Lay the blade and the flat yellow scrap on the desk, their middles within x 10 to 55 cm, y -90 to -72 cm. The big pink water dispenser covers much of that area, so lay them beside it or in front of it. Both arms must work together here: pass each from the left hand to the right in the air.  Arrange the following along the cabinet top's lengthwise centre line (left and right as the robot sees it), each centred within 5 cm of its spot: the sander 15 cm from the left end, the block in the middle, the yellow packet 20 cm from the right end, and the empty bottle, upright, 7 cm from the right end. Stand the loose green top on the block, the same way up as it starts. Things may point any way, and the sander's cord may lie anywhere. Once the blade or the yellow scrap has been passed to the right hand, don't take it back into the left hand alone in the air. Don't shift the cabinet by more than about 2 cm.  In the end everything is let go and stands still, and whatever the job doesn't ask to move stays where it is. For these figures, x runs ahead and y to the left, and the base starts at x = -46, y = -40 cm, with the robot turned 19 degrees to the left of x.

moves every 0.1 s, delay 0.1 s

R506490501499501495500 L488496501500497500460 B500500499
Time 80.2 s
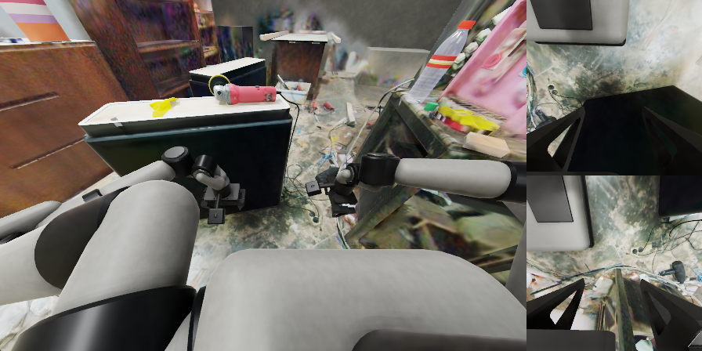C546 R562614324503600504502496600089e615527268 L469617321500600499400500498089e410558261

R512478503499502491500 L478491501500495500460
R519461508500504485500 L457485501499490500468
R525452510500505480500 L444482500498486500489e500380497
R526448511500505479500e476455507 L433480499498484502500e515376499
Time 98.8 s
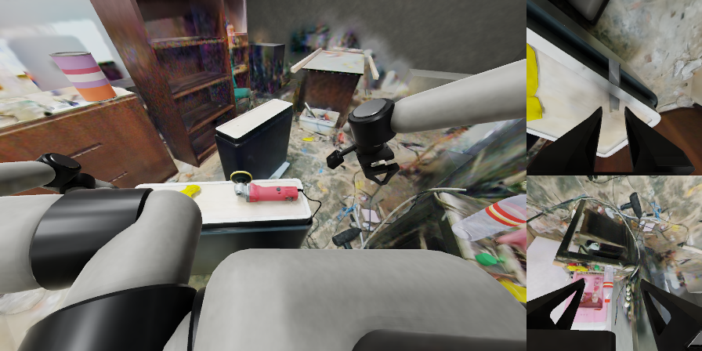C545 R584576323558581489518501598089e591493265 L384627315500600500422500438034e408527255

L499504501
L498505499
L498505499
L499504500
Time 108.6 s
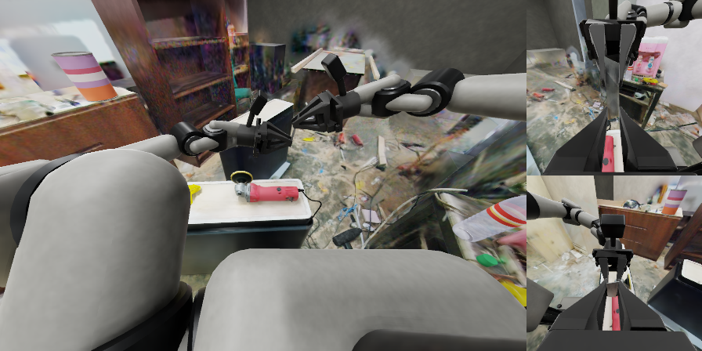C545 R519544335407536499500501600016e609508259 L520557335599513499500498400017e412544267

R500499500500500500494
R500499500500500500504
hold
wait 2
L500499500500500500533
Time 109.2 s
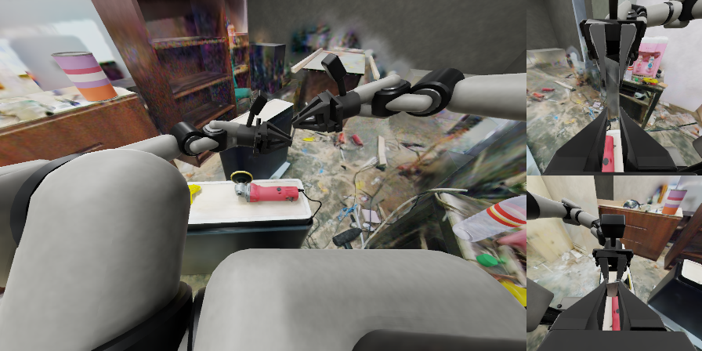C545 R519544335407536499500501600016e609508259 L520557335599513499500498400017e412544267

L500499500500500500533
L500499500500500500523
L500499500500500500505
hold
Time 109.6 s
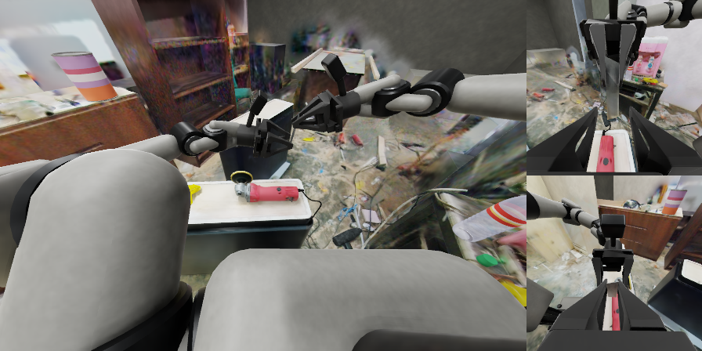C545 R519544335407536499500501600016e609508259 L520557335599513499500498400049e412544267

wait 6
R513501500 L488497500
R525503500500500499500 L475496500499499501500
R541506501499502495500 L461494500497496504539
R550511502498503492500 L455494500495494506539
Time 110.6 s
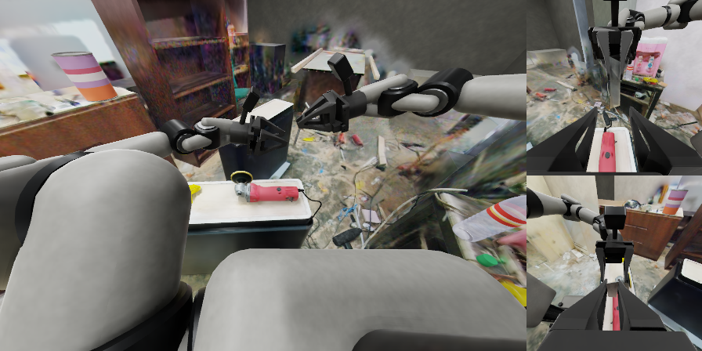C545 R524544335407536499499501600016e610507256 L514555335599514501501498400056e410538263

R556514501497504487500 L451495499492491510525
R559516500497505483500 L449496499489488512506
R563516499497505479500 L449498499488486514500
R566518499496506477500 L450505498486485516500
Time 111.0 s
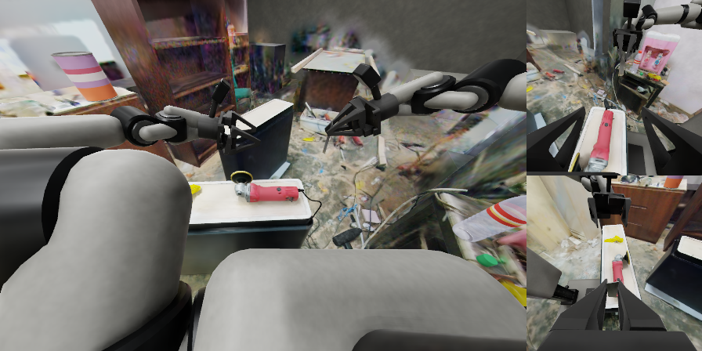C545 R545551335416554501504505600015e611505249 L494553336596526513516487402087e411516251

R567518500495507477500 L454515497485485516500
R565518499495507477500 L458520496486485515500
R565518498495506476500 L460527497486484515500e506490485
R565518498495506476500 L460530498486482515500e503496490
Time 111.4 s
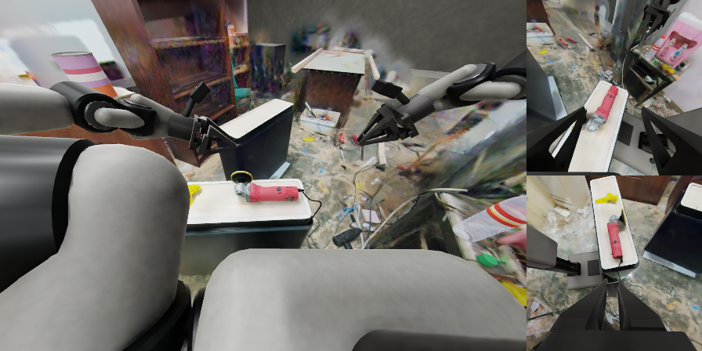C545 R568558335435576503514507599015e610503244 L479558335586546522536476410087e416503242

R566518498495507477500 L463526500487484515500
R565518498495507477500 L463526500487484515500
R565518497495506477500 L461529499486484515500
R563517498495505477500 L461530498486484515500
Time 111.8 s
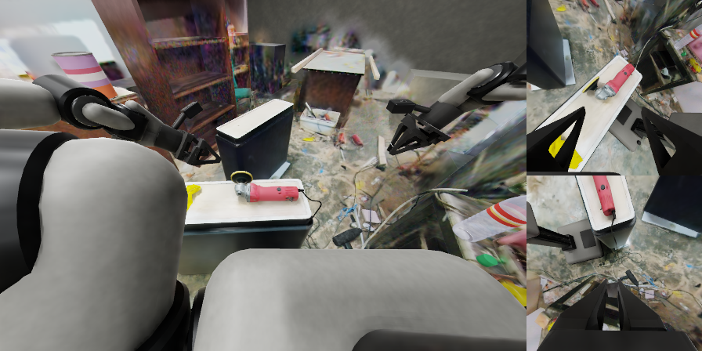C545 R598567335468595502526507596015e610503244 L462571333565571529564470430087e416502240

R563518497494506477500 L462531498486483515500
R563520497494506477500 L464531497486484514500
R560524494494506480500e505509512 L464531497486484514500
R559527492493506482500e506512513 L464532497486484514500
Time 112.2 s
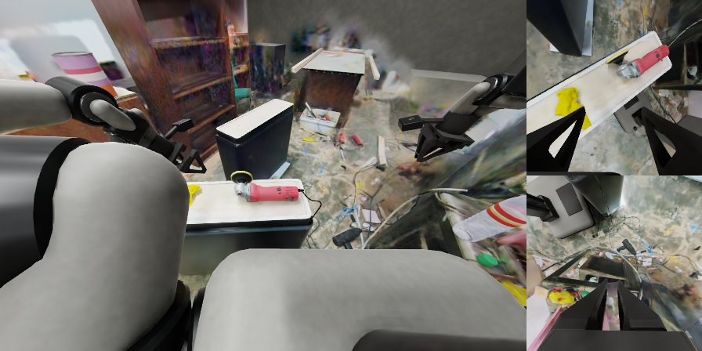C545 R623574334500600498535502594015e610504247 L445583332540588526585475453087e414507245

R558532488492506485500 L466532496485484513500
R559534485492507487500 L466532496485484513500
R555536485493506489500 L468532497486486513500
R552538486493505490500 L471532497487487512500
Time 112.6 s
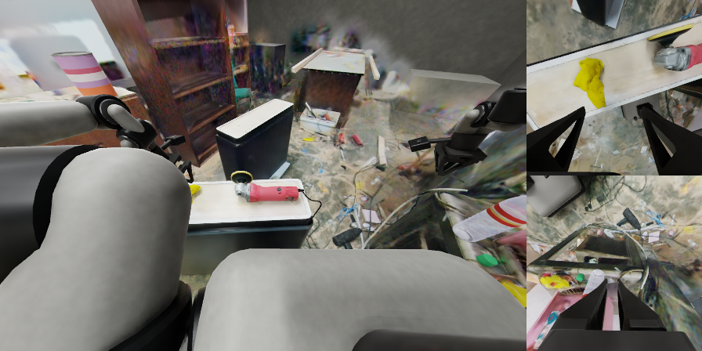C545 R644584331518598488543503590015e612509252 L431594331518597516596486476087e410517252

R552539484492504490500 L477532497490489509500e508513522
R552539485492504491500 L483529499492492507500
R548536487493504492500 L490515512499496506500
R545536486494503492500 L496514516502498504500
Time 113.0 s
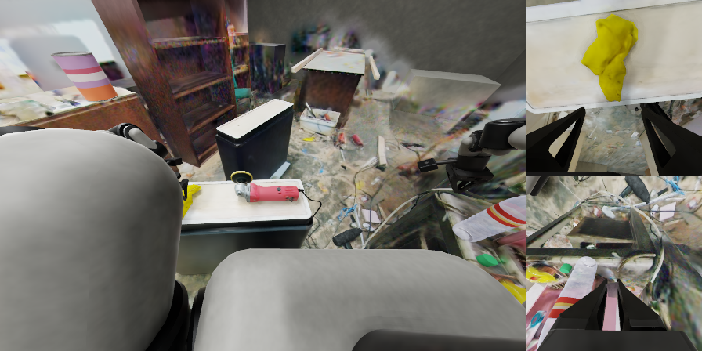C545 R668600324532592476551505586015e613518262 L419612326502600497600497496087e412526261

R537534486495502494500 L500511506
R532531486496501496500 L501505502
R526526487497500498500
R522524487 Le505490503
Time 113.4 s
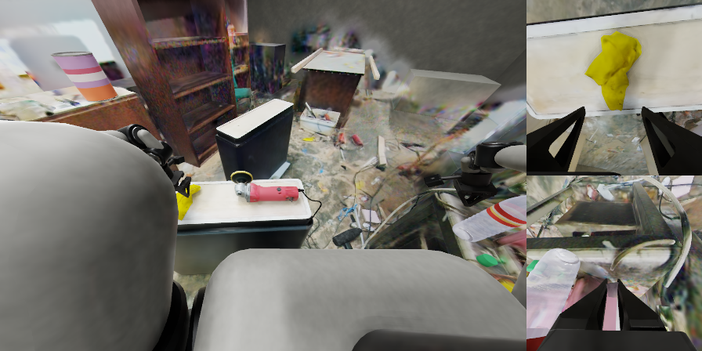C545 R682611319537588470555505584015e613527269 L420614330500600500600500496087e414526264

R516521489 Le507488503
R512518491 L501496504
R507515495 L502494508
R504513497 L500501498
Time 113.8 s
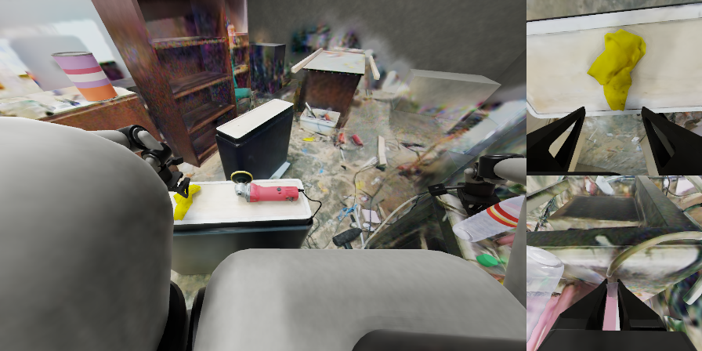C545 R690619315538587469555506583015e612535273 L418614330500600500600500497087e415524265

R502508498 L500501497
R500503499 Le505492502
R501500500 Le504492502
L499496503
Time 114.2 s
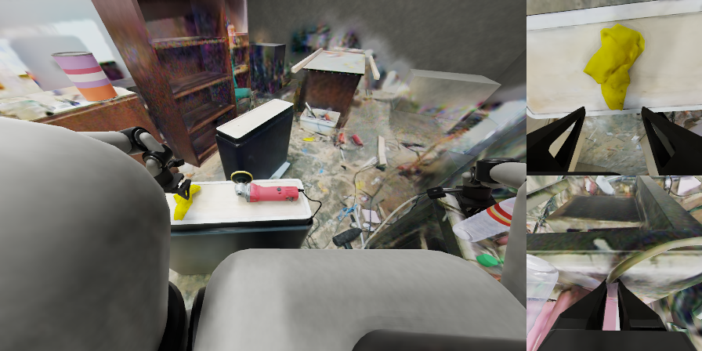C545 R691622314538587469555506583015e612537274 L419616328500600498600500496087e416523266

L499498502
L498501497
L499501498
hold
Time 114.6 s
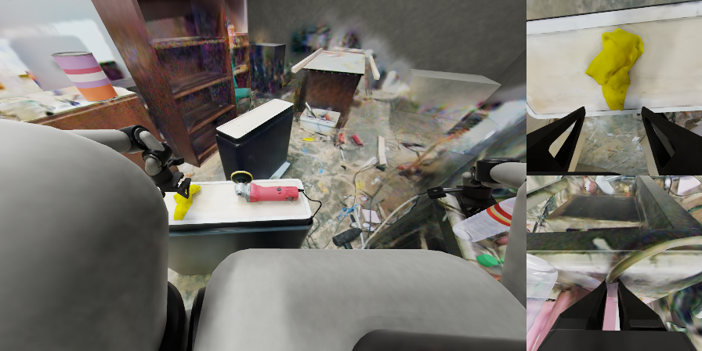C545 R691622314538587469554506584015e612538274 L419615329500600499600500496087e416523266

hold
hold
hold
R500499500500500500517
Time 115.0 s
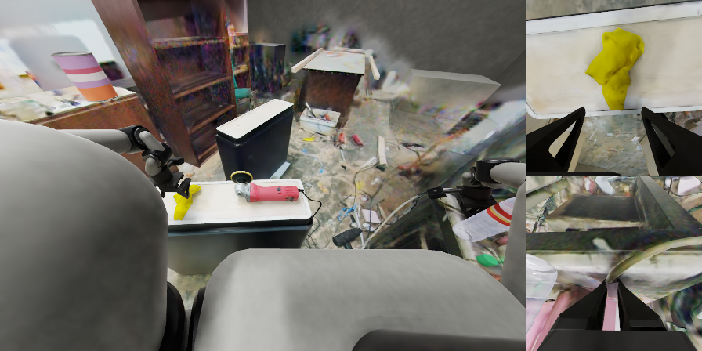C545 R691622314538587469554506584015e612538274 L419615329500600499600500496087e416522266

R500499500500501500517
R500499500500500500512
hold
hold
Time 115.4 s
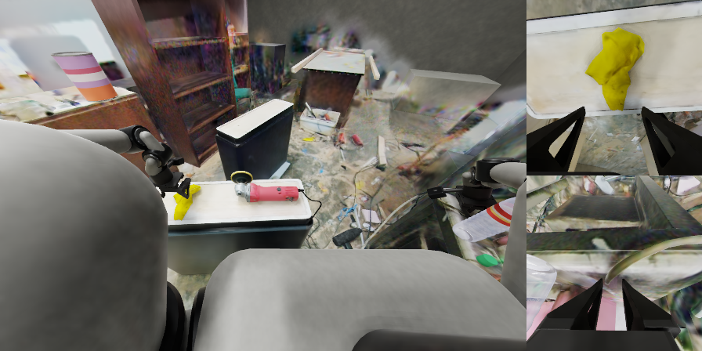C545 R691622314538587469555506584030e612538274 L419615329500600499600500496087e416522266

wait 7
R498494501 L500505496
R496489503 L500510493500501499500
R495486505 L499512491
R496484505 L499512490500501500500
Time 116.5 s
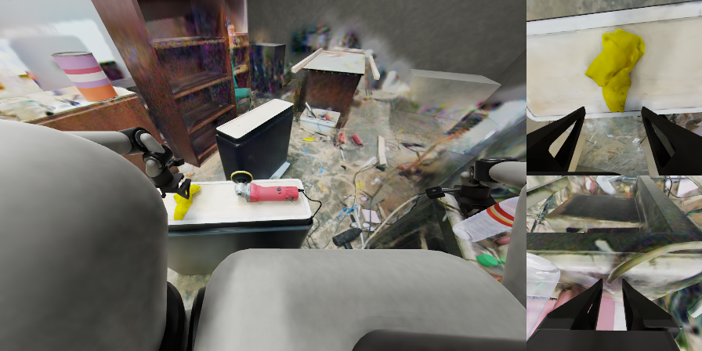C545 R690621315539587469553507585031e612536273 L419616329500600500600500496087e416522266

R498488502 L500511490e503496500
R497488502 L500510491499501500500e504495501
R495487502 L500506497
R495485504 L501503505502501500500
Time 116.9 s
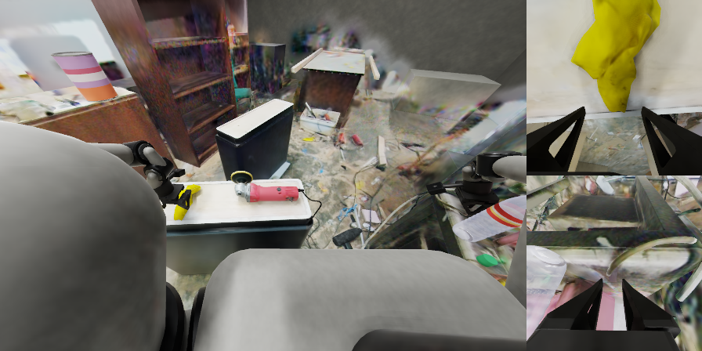C545 R688617316539587469553507585031e612533272 L419623323500600497600499495087e416523265

R496485504 L500507498
R497488502 L501507497
R497490502 L500507496500501499500
R497491501 L500507496
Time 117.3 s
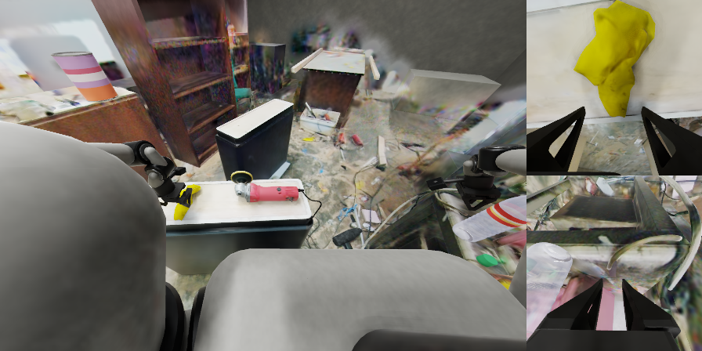C545 R686613318539587469553506585031e612530271 L419624325500600500600500493087e417523265

R497491501 L500505497e504497504
R497491501 L500504498e505496504
R498491501 L501502500
R498492501 L503497507
